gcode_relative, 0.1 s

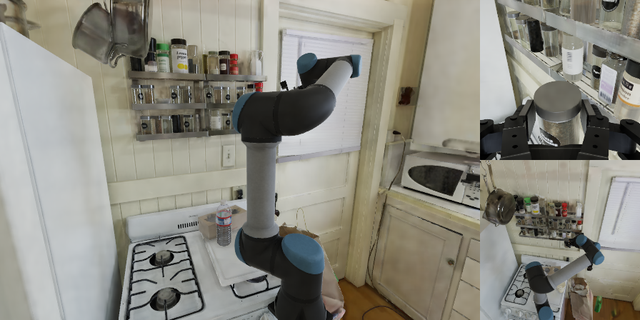R 453 -184 612, 66 66 -36, 70 -71 0, 41. Camera -389 467 639, 81 -53 -23, -55 -84 -1

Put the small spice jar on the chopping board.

G91 G1 X-3.6 Y2.8 Z-27.0 A-0.1 B0.2 C3.8 S1.2
